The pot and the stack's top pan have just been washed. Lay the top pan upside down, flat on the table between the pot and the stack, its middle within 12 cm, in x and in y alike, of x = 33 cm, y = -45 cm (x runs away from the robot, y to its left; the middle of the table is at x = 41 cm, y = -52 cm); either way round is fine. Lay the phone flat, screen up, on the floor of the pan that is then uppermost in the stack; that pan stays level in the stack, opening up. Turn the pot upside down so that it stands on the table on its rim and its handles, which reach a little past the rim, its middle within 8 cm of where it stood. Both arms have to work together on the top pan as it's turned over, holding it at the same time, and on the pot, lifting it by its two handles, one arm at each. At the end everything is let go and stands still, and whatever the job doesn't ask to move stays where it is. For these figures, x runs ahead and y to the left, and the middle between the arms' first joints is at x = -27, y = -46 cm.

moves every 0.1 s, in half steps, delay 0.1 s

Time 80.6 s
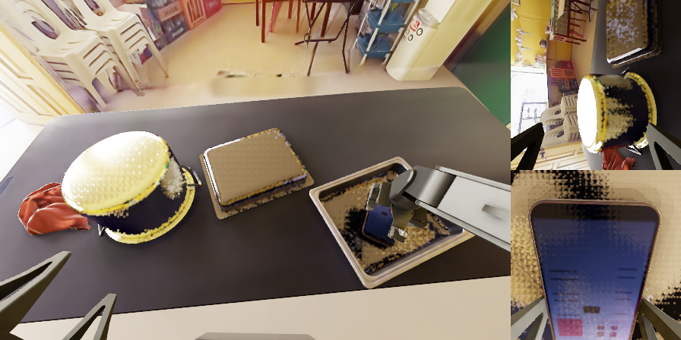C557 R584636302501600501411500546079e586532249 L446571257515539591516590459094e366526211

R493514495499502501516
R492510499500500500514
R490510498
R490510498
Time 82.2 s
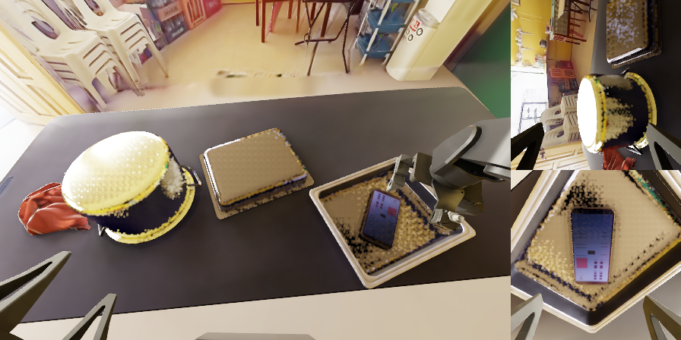C557 R582602298499600502411498547092e602507242 L446571257515539591516590459094e366526211

R508506488
R508504491
R506502495
R506500498
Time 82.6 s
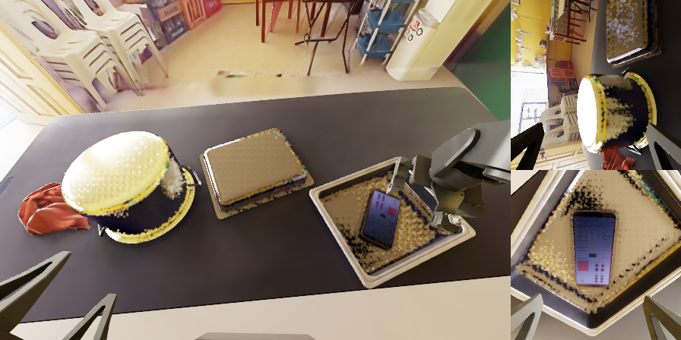C557 R582603297499600501411499546092e602507242 L446571257515539591516590459094e366526211

R504500499
hold
hold
hold
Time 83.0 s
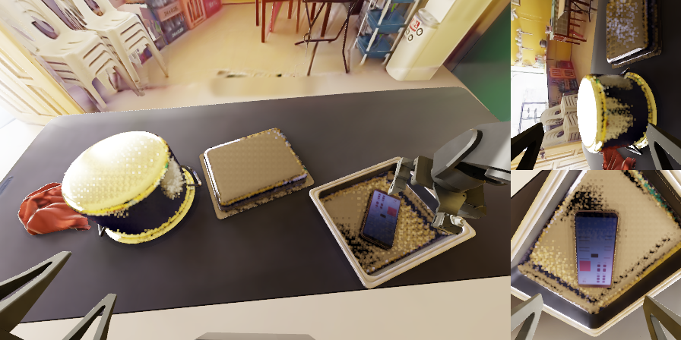C557 R583603297500600501411499546092e603507241 L446571257515539591516590459094e366526211

hold
hold
hold
hold
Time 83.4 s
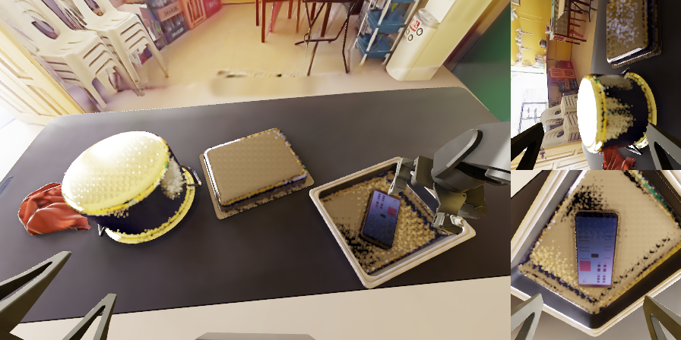C557 R583603297500600501411499546092e603507241 L446571257515539591516590459094e366526211

hold
hold
hold
hold
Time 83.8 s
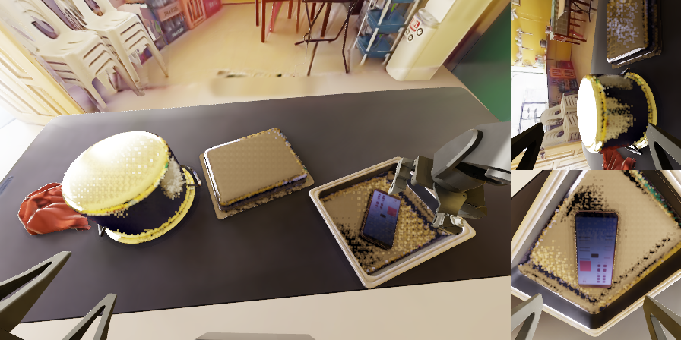C557 R583603297500600501411499546092e603507241 L446571257515539591516590459094e366526211

hold
hold
hold
hold
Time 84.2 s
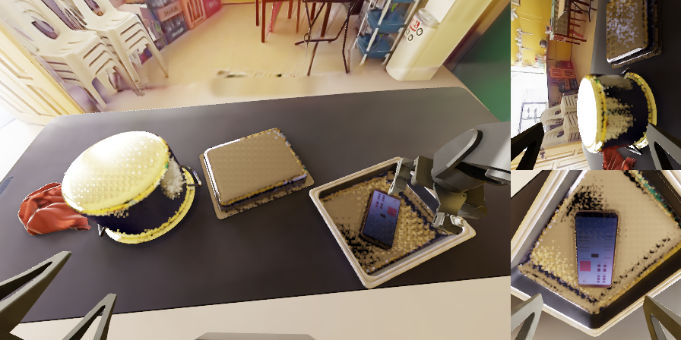C557 R583603297500600501411499546092e603507241 L446571257515539591516590459094e366526211

done
